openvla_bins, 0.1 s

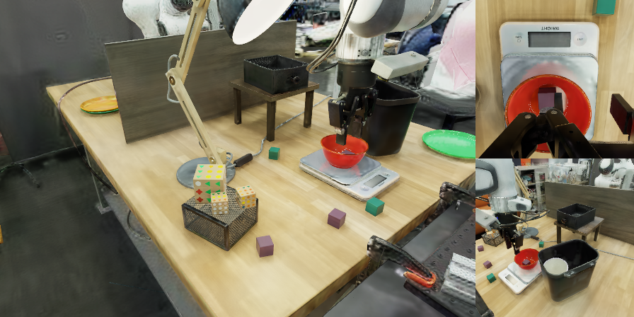R 247 -49 703, 5 90 43, -80 29 -53, 52. Camera 433, -2 -87 -49

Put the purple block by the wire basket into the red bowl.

123 134 120 128 131 131 170
